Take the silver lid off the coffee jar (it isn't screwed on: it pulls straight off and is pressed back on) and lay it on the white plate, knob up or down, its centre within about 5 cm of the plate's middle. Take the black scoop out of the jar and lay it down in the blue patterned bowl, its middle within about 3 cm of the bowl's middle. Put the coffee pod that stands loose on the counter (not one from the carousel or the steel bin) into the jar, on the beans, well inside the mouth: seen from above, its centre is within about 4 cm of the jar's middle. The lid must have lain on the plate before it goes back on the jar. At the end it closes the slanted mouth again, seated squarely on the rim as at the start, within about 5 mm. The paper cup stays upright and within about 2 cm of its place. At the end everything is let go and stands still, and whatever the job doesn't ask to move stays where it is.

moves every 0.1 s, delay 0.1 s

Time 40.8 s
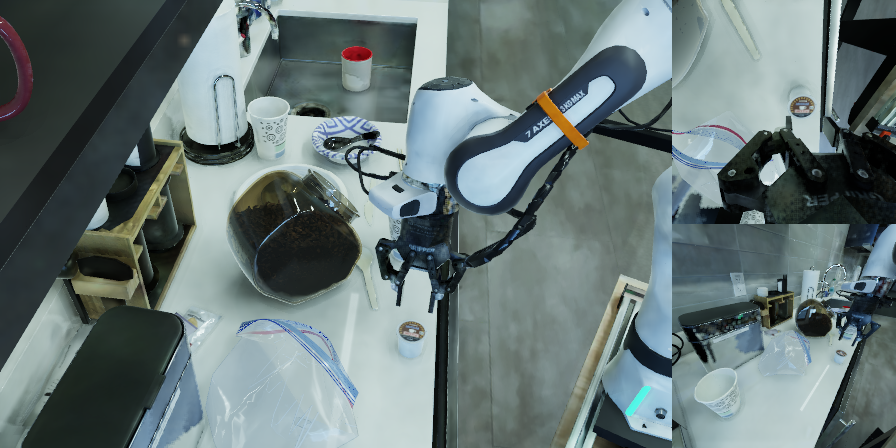C541 R531709436494597477596500472046e632579431

R501498499
R501498499
R501498499
R501498499
R501498499
R501498499
R501498499
R501510499500500501526
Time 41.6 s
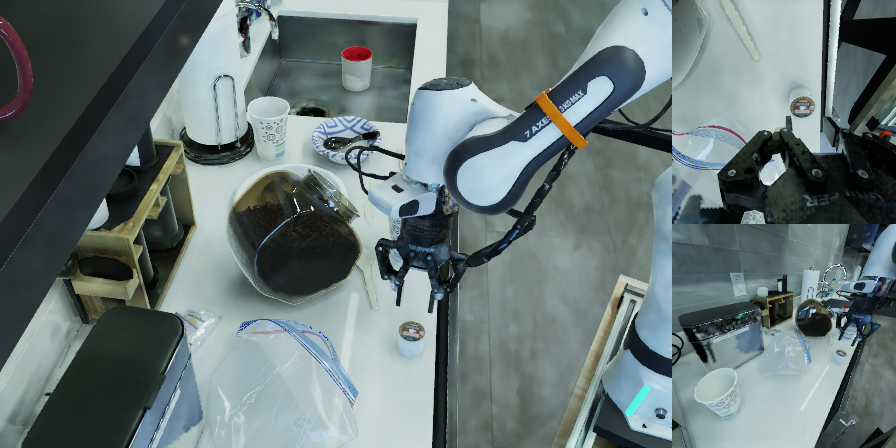C541 R531709436494597477596499471046e631579431

R501520499500500501526
R501528499500500501523
R501526500500499500514
R501527501
R500525503
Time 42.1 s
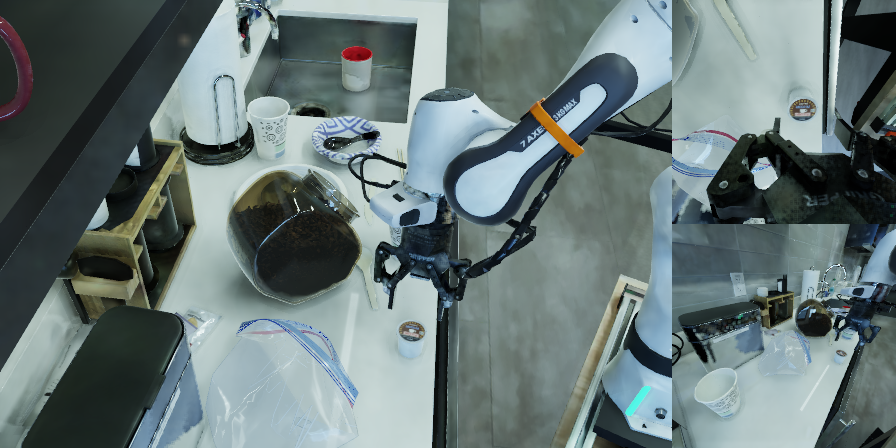C541 R531714435493597476595499469072e628579431

R499523503
R500522503
R500520503
R500519502501497501500
R501518502501497501500
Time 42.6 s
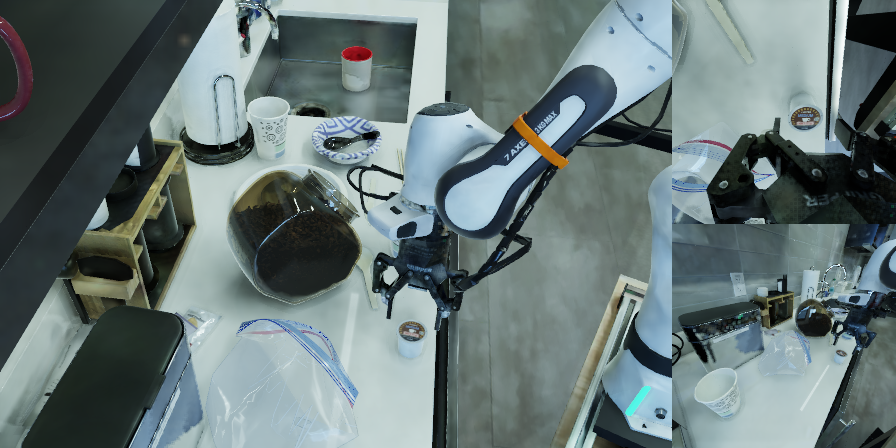C541 R530719435493597476595499469072e622579431

R501518502
R501515503
R502512503
R501509504
R501507503
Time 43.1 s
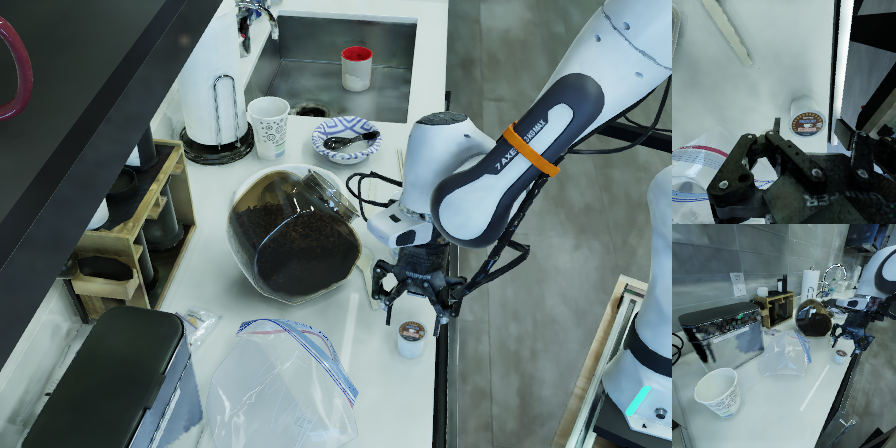C541 R530722435493597476595499470072e619579430

R501507503
R501507503
R501506503
R502505502
R501503501
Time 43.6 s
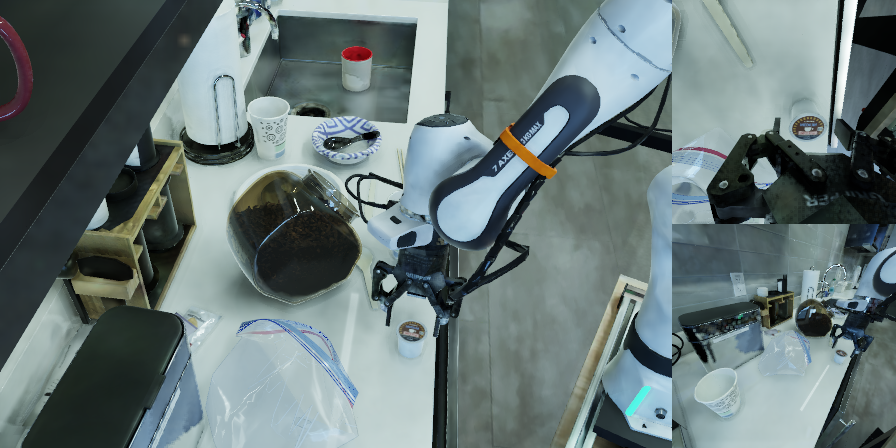C541 R531723436493597477596500472072e618579430

hold
hold
hold
hold
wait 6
R500499499500500500460
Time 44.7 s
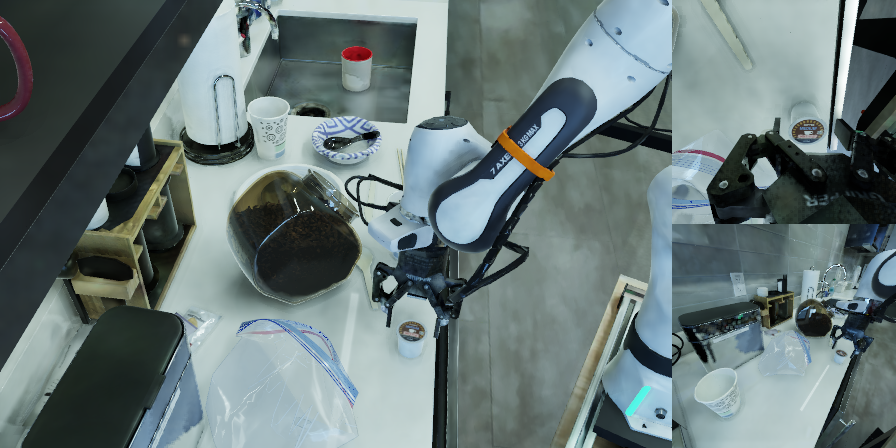C541 R531724436493597477596500472072e617580430

R500499499500500500460
R500499499500500500460
R500499499500500500460
R500499499500500500460
R500499499500500500460
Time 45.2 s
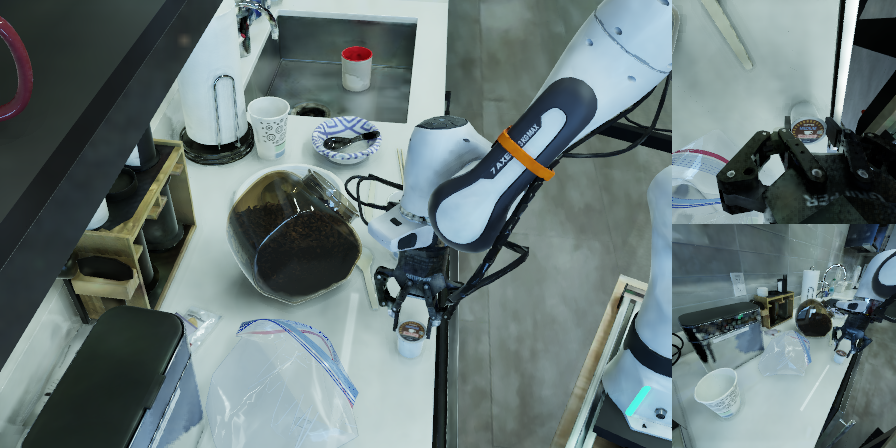C541 R531724436493597477596500472049e618580430

R500499499500500500460
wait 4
R501487500
R501475500
R502463500
R503456501
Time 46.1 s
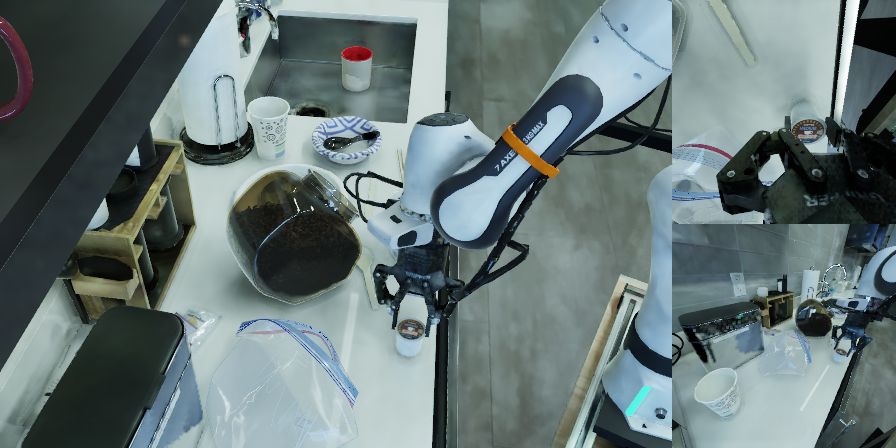C541 R530720435492597477596501473049e621579431

R503465503
R504477505
R505490506
R506498506501501497490
R506502506501501496490
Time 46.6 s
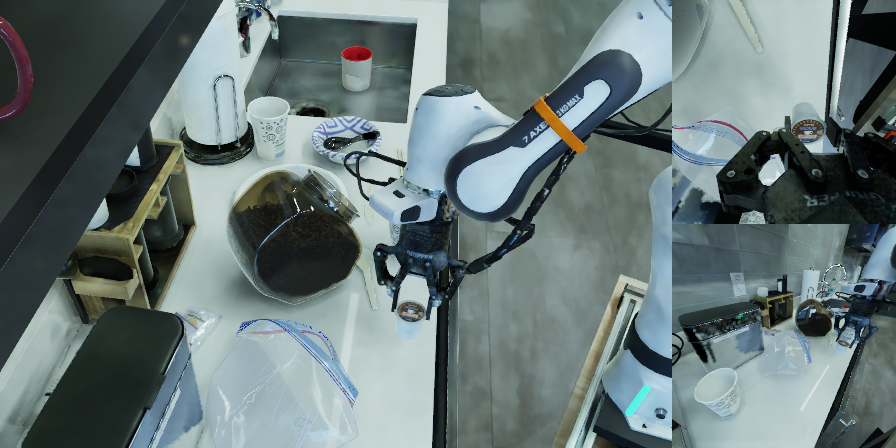C541 R529710434490596475596503472049e631579431

R506502506502501496490
R504502506501501497490
R501501504
R499500502
R498500502
